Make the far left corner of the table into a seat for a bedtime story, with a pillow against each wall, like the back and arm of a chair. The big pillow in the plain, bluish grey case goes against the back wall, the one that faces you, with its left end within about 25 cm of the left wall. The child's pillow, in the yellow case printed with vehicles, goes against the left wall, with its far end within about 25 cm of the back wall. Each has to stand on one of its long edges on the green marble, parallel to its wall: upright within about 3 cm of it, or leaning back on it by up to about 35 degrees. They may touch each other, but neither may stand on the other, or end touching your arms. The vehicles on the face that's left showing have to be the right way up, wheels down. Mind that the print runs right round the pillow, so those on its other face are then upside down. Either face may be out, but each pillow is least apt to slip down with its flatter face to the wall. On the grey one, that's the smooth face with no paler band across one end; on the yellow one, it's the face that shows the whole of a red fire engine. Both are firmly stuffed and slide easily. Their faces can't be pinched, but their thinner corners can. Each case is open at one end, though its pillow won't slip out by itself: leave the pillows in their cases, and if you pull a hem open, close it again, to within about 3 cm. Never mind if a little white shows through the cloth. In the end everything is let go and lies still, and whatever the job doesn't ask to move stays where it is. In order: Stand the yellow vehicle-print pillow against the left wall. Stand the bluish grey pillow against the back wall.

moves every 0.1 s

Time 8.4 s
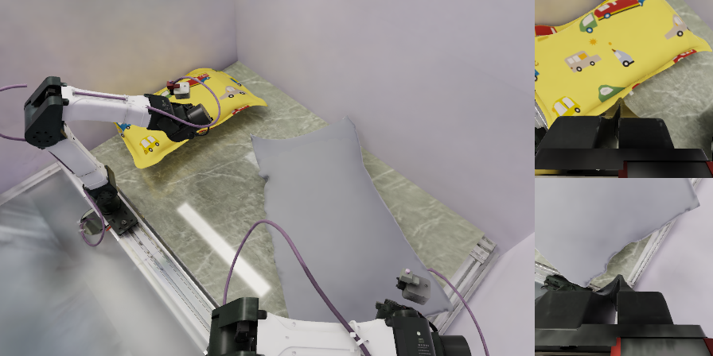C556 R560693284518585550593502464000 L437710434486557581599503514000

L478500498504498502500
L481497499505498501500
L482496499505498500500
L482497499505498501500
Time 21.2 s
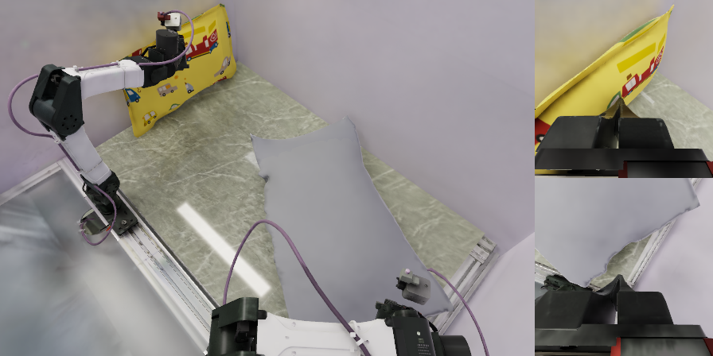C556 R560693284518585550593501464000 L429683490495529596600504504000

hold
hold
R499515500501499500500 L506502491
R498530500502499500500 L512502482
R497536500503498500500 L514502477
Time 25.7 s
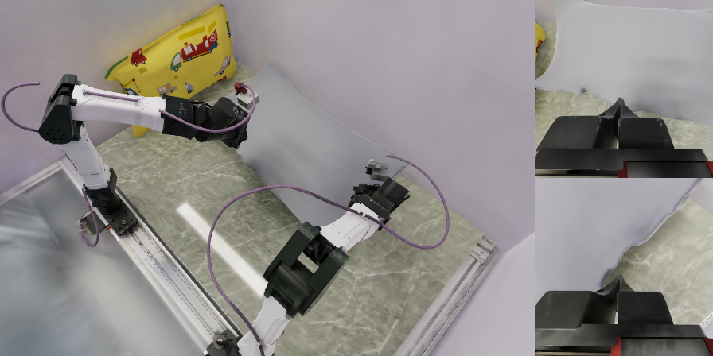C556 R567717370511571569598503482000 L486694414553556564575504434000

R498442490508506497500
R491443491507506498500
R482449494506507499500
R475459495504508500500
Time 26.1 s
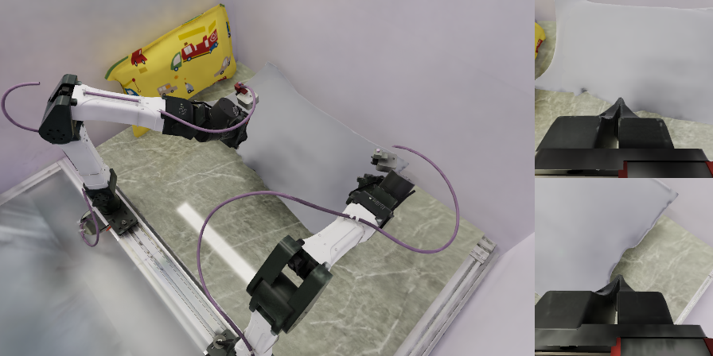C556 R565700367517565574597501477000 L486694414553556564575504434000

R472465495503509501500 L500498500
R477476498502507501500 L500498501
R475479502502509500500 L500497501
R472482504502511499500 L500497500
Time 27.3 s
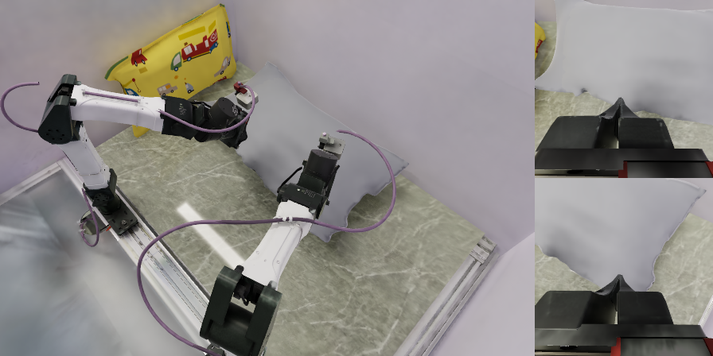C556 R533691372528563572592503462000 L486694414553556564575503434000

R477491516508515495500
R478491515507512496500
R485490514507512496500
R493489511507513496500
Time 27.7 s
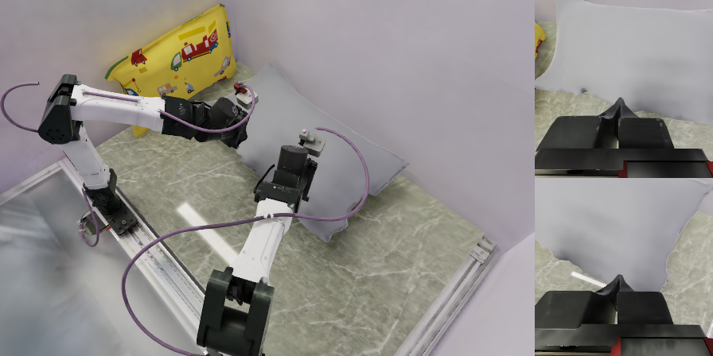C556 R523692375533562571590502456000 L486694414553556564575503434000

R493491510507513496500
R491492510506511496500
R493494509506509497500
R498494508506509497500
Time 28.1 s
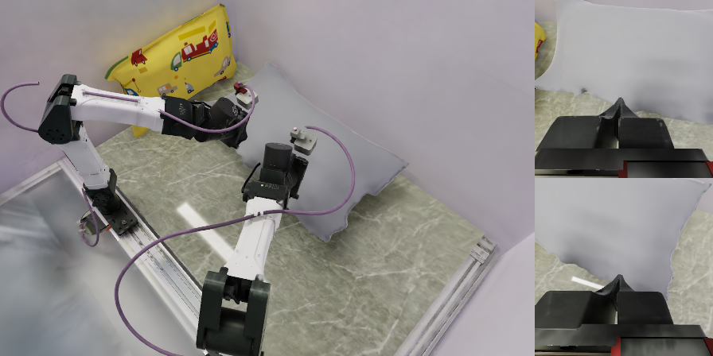C556 R518691377538560570587502451000 L486694414553556564576503435000

R500495507505508497500
R499495507505508497500
R497496508504507497500
R497496508504507497500
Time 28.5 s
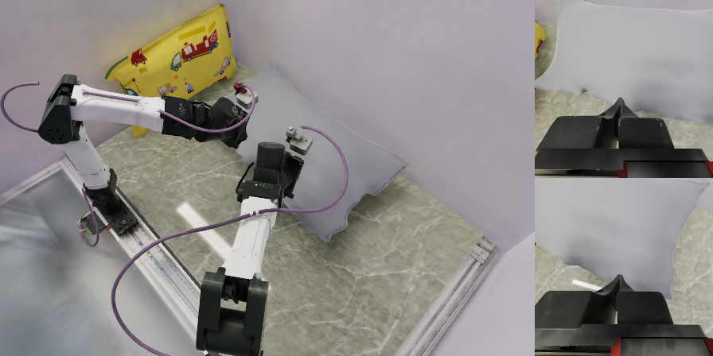C556 R516691377541559570586502449000 L486694414553556564576503435000

R500497508504506497500
R503497507504506497500
R505498506503505498500
R506498506503505498500
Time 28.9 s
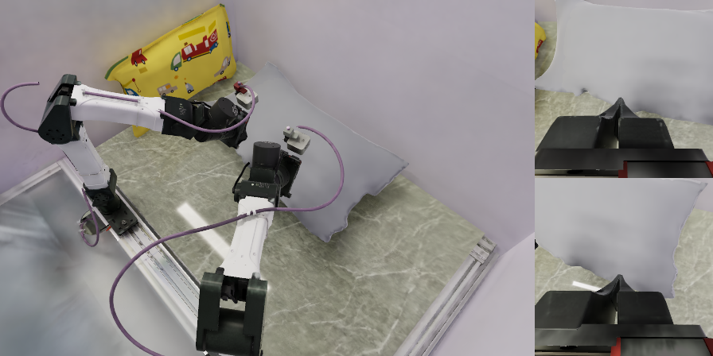C556 R515691378542558570585502447000 L486694414553556564576503435000

R505498506503504498500
R505498506503504498500
R504499506502503498500
R503500505501502498500
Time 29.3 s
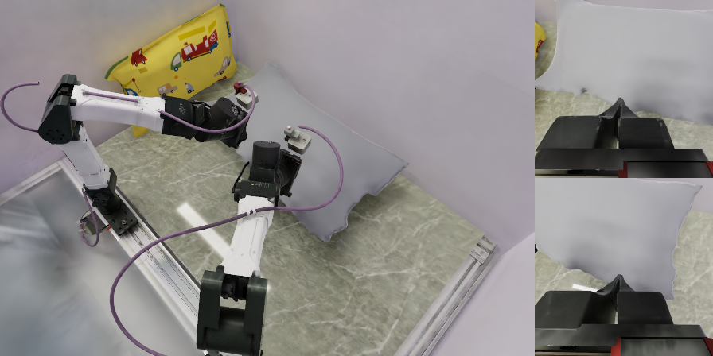C556 R516691379545556570584501445000 L486694414553556564576503435000

R501499503
R500498502
R500496501
R500497501
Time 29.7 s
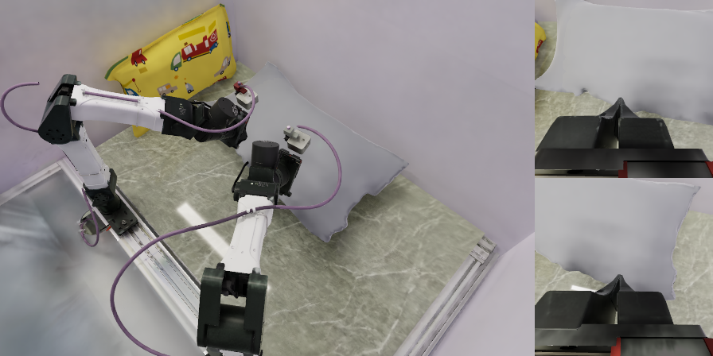C556 R516691379546556569583501444000 L486694414553556564576503435000

R500497500
R500497500
R500497500
R500497500
R500497500
R500497500
R497512501500500501500 L498514502499500501500
R493527502498500502500 L495529503498500502500
R493531502498500502500 L495533504497500503500
R496543503496500503500 L498540507497500503500
R502547503496500502500 L506539508497500502500
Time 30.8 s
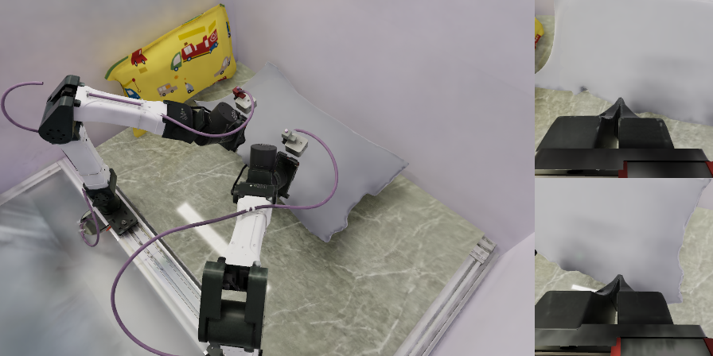C556 R515697381545556569583501445000 L484700416552556565576504436000

R504537503497500502500 L508535506497501501500
R507533504 L509538505497501502500
R508528505 L509533505498502502500
R510528505 L510530506
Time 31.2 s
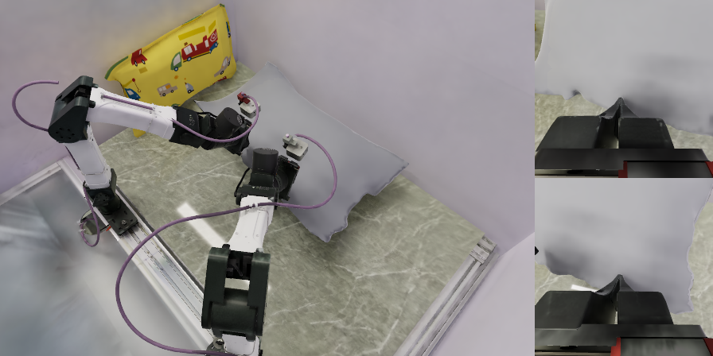C556 R516703383545557569583501444000 L487706418552556565577503436000

R507526501 L507527504498502502500
R505524501 L504528504497501503500
R503522501 L502529504497501504500
R504525501497499501500 L501532504497501505500
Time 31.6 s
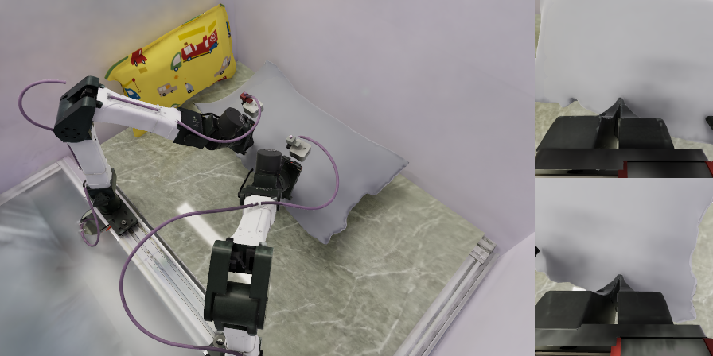C556 R518705385546555570583503444000 L490707420553554565577501436000

R505527500496499501500 L500534504497502506500
R505529498495498501500 L499536504496502507500
R505531497494498501500 L497538504496502507500
R504532496493498502500 L496539503496502508500
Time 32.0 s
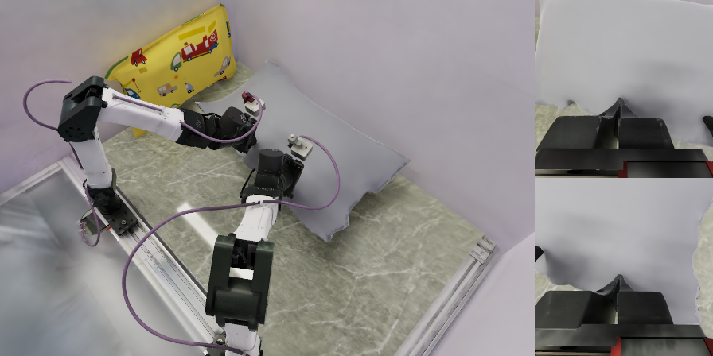C556 R519705388546552572583504444000 L492707422555551566577500436000

R502532493492498502500 L494539501495502509500
R501531491491498503500 L492539499495502510500
R500531489490498503500 L491538498495502510500
R499531489490498503500 L490538497495502511500
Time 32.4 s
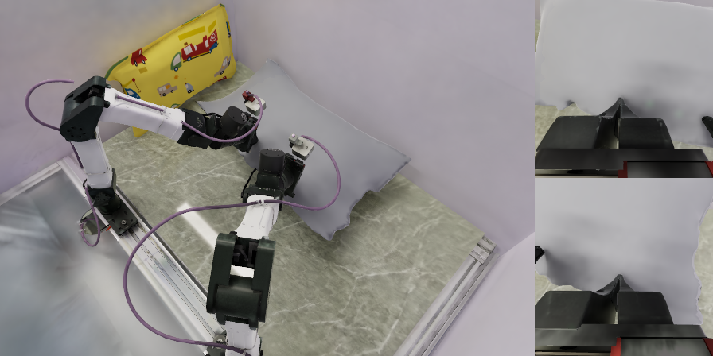C556 R520706389547551572582504444000 L493707422555551566577500436000

R500531489490498503500 L490538497495502511500
R500531489490498503500 L490538497495502511500
R499531488490498502500 L490538497495502511500
R498530487490499502500 L489538496494502511500
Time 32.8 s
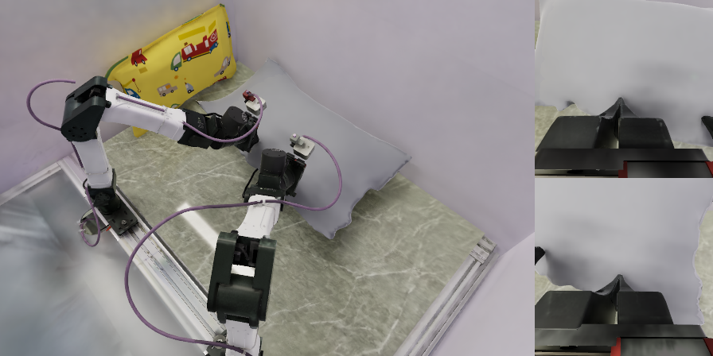C556 R521706390546550573583505444000 L494707423556550567577499436000

R497529487490499502500 L488538495494502512500
R496529486490499503500 L487537495494502512500
R496529486489499503500 L487537494494502512500
R496529486489499503500 L487537494494502512500
R496528486490499503500 L487537494494502512500
R496528486490499503500 L487537494494502512500
R496528486490499503500 L487537494494502512500
R496528486490499503500 L487537494494502512500
R496528486490499503500 L487537494494502512500
R500500500500500500500 L500500500500500500500
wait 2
R500502499
R498499496492501504500 L498501497494502507500
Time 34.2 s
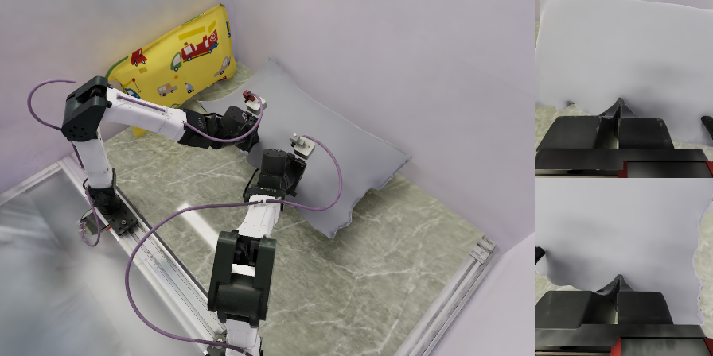C556 R521706390546550573583505444000 L494707423556550567577499436000

R497496494485501508500 L497499494489503513500
R496493491478502511500 L495498492485505518500
R494491487476502513500 L493497489483505521500
R492492483476502515500 L489499486481504520500
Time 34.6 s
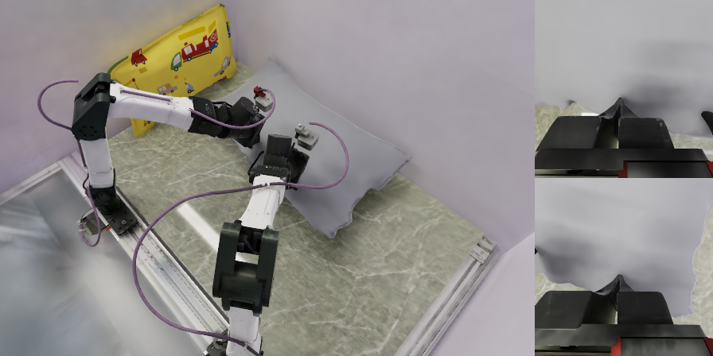C556 R521706390541568560583500444000 L494708422549566557574504432000

R490493480477502516500 L487499484479502520500
R490495479478502517500 L485502483478500520500
R489496479478502517500 L483503483478499520500
R487503481480502516500 L482508482479498519500
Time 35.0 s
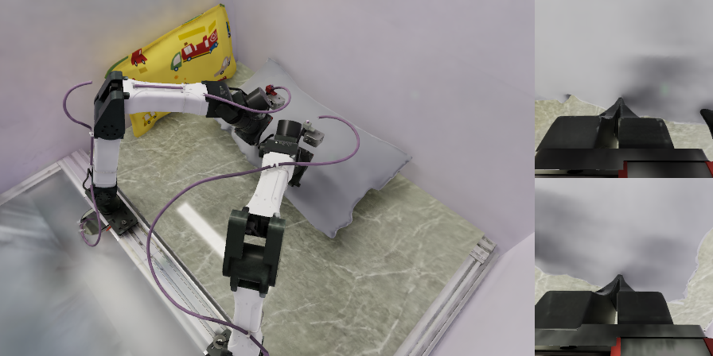C556 R520708387530586541582499443000 L493709419535584542571505430000

R487508482482502514500 L480513481479498518500
R490515486487502511500 L482520483483498514500
R494523490489502509500 L484528486486498512500
R504523501496502504500 L494530495492498507500
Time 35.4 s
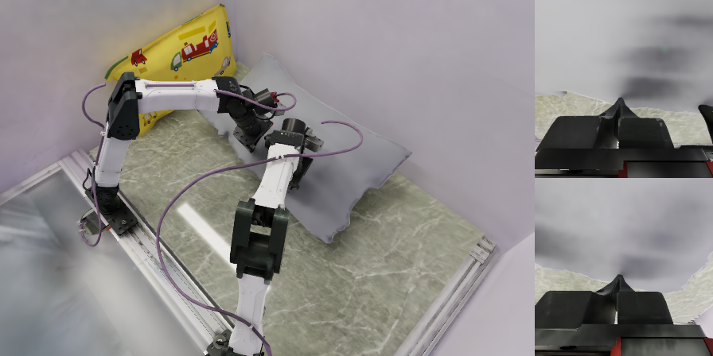C556 R517714383519594527582499443000 L489714415523593528570503429000

R515519513502502499500 L506528507498498502500
R524512525511502493500 L517523519506497494500
R528505534518501489500 L525519528512497487500
R530501539524500485500 L532515535518497481500
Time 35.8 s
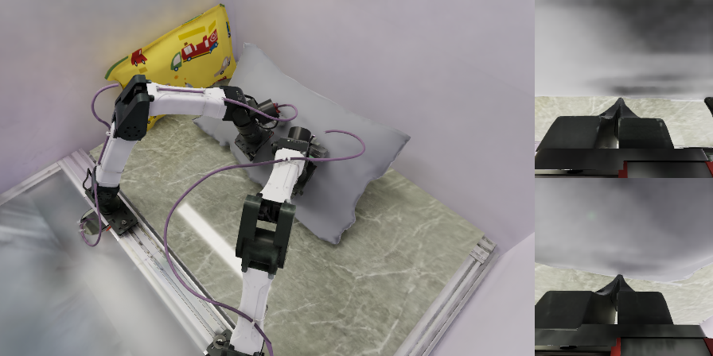C556 R521724386520594527581499442000 L489724415521594526570504429000

R531499540526500483500 L536509541522497478500
R527489535523501484500 L534500538520497479500
R527477539526501483500 L536490539521497477500
R526469542527501482500 L536483538521497477500
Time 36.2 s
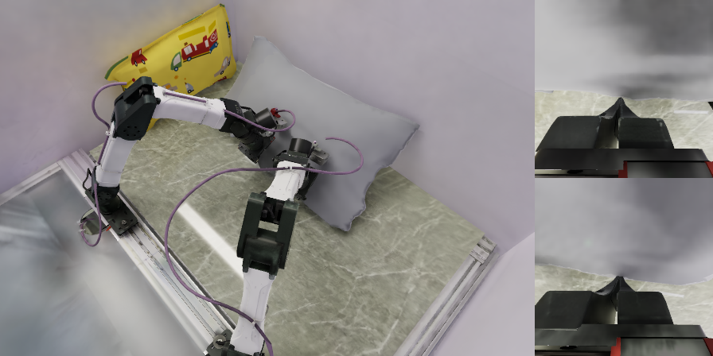C556 R525733390526589536582500443000 L493733421530588536571505430000

R525470539527501482500 L535481536520497477500
R524464538525501483500 L531477529517498480500
R524459539526502483500 L529474527516498480500
R523456538525502484500 L527473525515498481500
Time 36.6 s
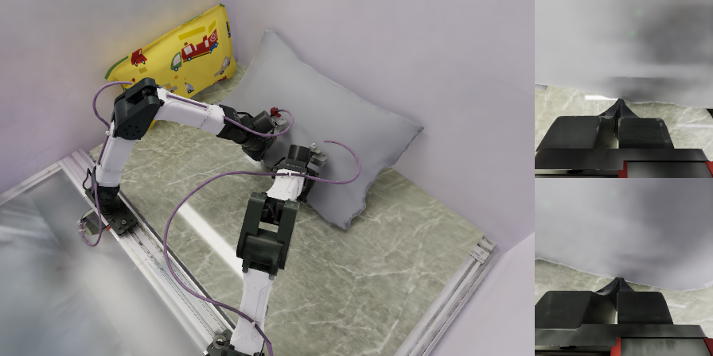C556 R528737393531584544583499444000 L497736426538581545571505430000

R522457536525503484500 L525474524515498482500
R521458534524503485500 L524472523514497482500
R520460533524503485500 L523472523514497483500
R520461532523503486500 L522472522513497483500
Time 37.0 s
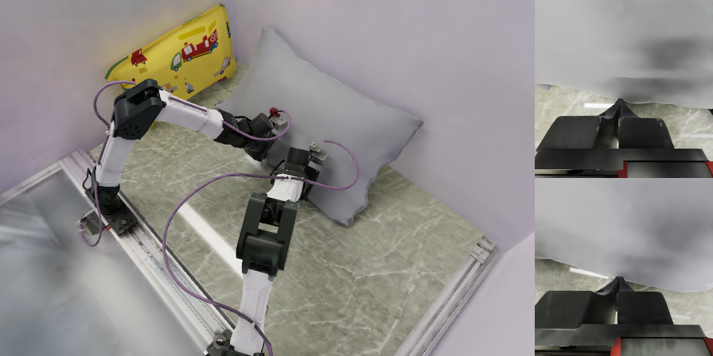C556 R530736396535578552583500444000 L499737429543575550571505430000

R518462529521502487500 L520472520512498485500
R516462527518503488500 L518472518510497486500
R515462525517503489500 L517471516509497488500
R514462523515503490500 L516471514508497488500
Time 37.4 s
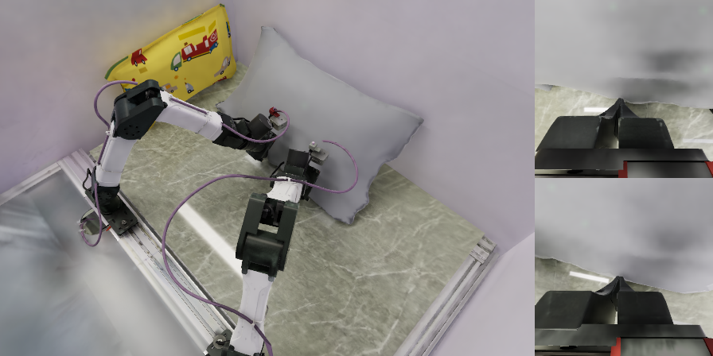C556 R531736397537575555583500444000 L500737430546572552571506430000

R514462523515503491500 L515471514508497489500
R514463522515503491500 L515472514507497489500
R513463522515503491500 L515472513507497489500
R511465521514503492500 L514474511506497490500
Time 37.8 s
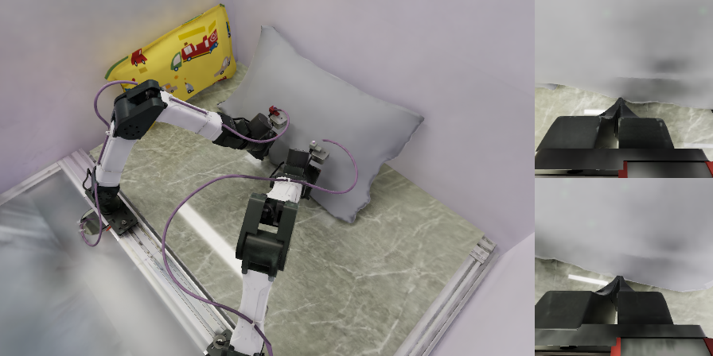C556 R532735398541572557582499443000 L501736432547569555572506431000

R509467519513502494500 L512476509504498491500
R507470516511501496500 L510480506503499493500
R504475513509500497500 L508482503502500494500
R499488507504499500500 L507483503501500495500
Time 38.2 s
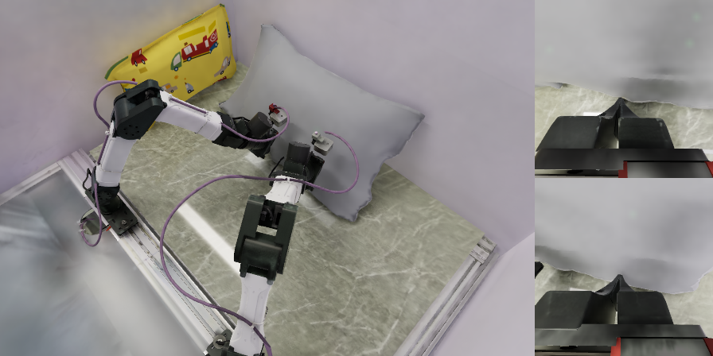C556 R536724404547560565580501441000 L502734433548567557573506432000

R495506499498498502500 L507485503501500495500
R494517493494498504500 L507487502501500495500
R494518493493498504500 L504496501
R494518493494498504500 L496513495498501504500
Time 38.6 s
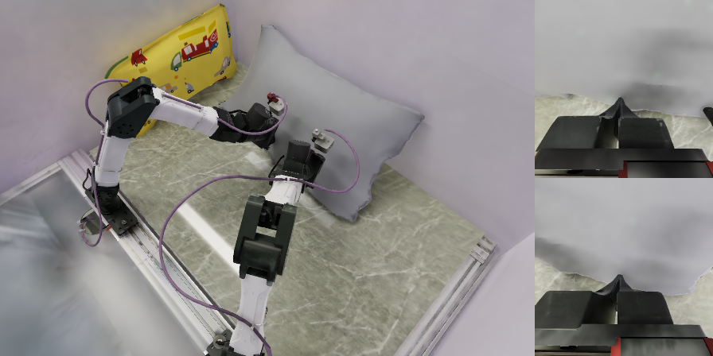C556 R536723404547559565580501441000 L506724436555558561574500433000

R494517495494498504500 L492524491496502508500
R495513497496498503500 L491524491496502509500
R497511499497499502500 L491524491496502509500
R498508500 L492523491496502508500
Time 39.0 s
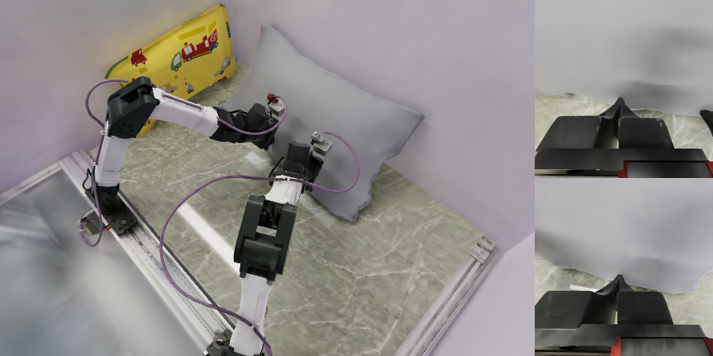C556 R534726402544564563581501442000 L506726436553559560574501433000

R500503501 L494520492497502507500
R501499502 L496516494497501505500
R502496503 L497512496498501503500
R501496503 L499508498
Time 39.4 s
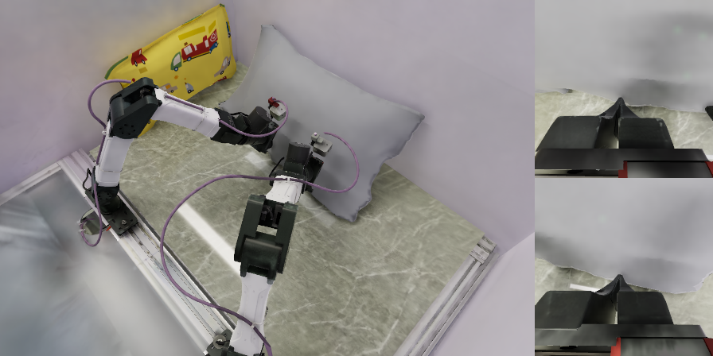C556 R534727403544564563582501442000 L504729435551563558573503432000

R500498501 L500506498
L500505499
L500505499
L500504499
L500504500
L500504500
L499504500
L499504500
L499504500
L499504500
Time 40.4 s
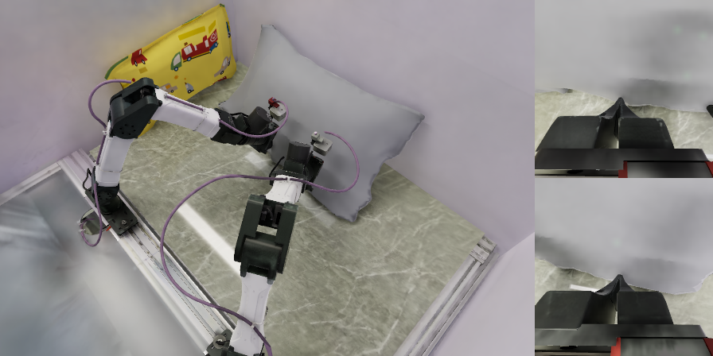C556 R534726403544563563582501442000 L504729435551563558573503432000

L499504500
L499504500
R501501498 L499504500
R505504509506500495500 L504507511506500495500
R510508520513500491500 L509510521512500490500
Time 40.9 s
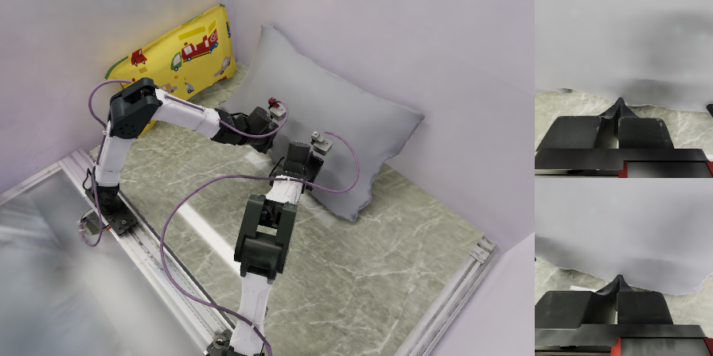C556 R535726404545561565581502442000 L505729435553561559573503432000

R514510530518501487500 L513512532516500485500
R517511537520501485500 L515513541519499483500
R517510539519501485500 L513505547519498482500
R516506536517500486500 L514488548519497481500
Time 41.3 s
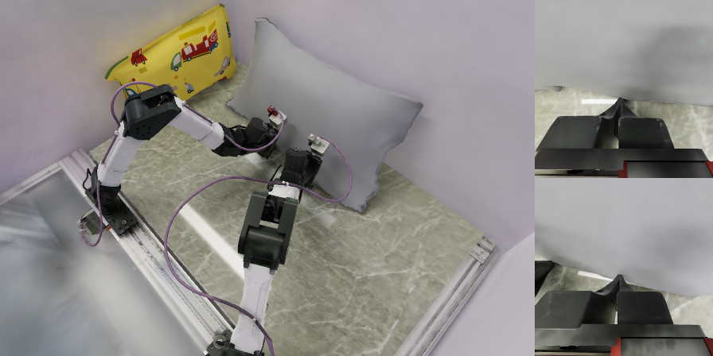C556 R537731413550544574582503443000 L509738442560548565572504431000

R515501529513501489500 L512480540516498483500
R517492528512501490500 L510481534513498487500
R519483526512502491500 L508482531511498489500
R518484524511502492500 L506482530509497490500
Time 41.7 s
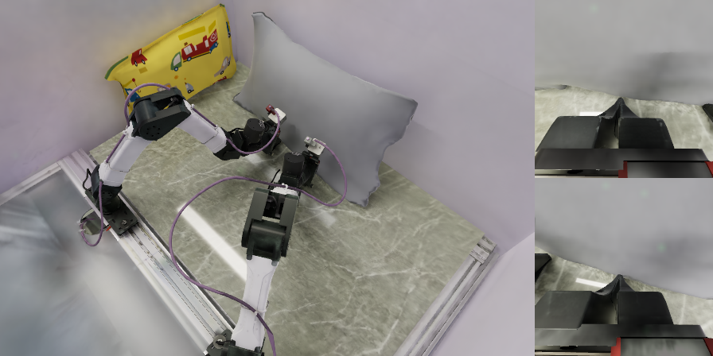C556 R538735419552535578583501444000 L512738448564535568572503430000

R517484521510502493500 L506483529508497492500
R514484516508502495500 L504483525506497494500
R514485514506501496500 L503483523505497495500
R514486513505501496500 L503484523504497495500
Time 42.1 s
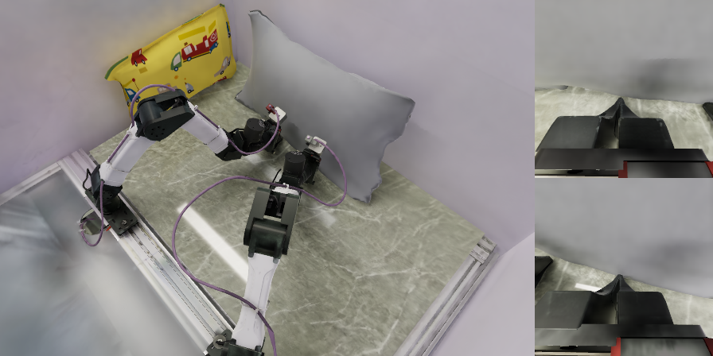C556 R540734422553530579582502443000 L514738451565531569572503431000

R514487515505501496500 L504484525505497495500
R514488515505501496500 L505484525505497495500
R512489512504501497500 L503484522504497496500
R509491509503501498500 L500484520504497496500
